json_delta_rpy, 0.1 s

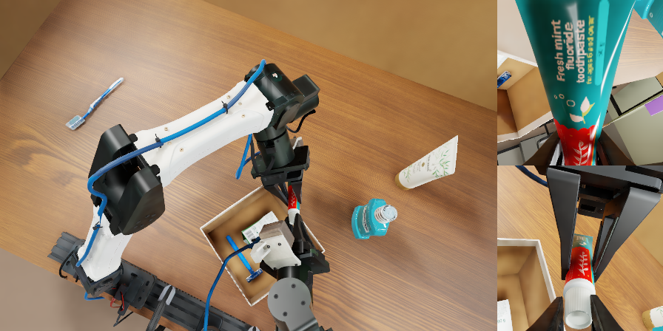R 248 -67 175, 87 31 -39, 49 -67 56, 17. L 292 -49 162, -45 -57 -69, 45 -81 38, 21. Camera 146 -21 778, 26 12 -96, 42 -91 0

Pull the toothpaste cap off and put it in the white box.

{"right": {"position": {"x": -0.9, "y": -0.7, "z": 0.4}, "rotation": {"roll": -6.8, "pitch": -2.4, "yaw": 3.3}, "grip": 0.13}, "left": {"position": {"x": -0.5, "y": -0.4, "z": 0.4}, "grip": 0.16}}
